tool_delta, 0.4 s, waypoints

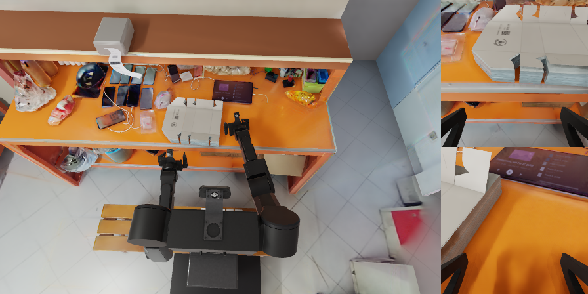R 81 1229 797, -22 51 83, 97 0 26, 98. L -239 1183 568, 2 39 92, 100 -1 -2, 99. Camera 1266, 0 89 46, 100 0 0

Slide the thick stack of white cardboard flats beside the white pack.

R509519441499501502501
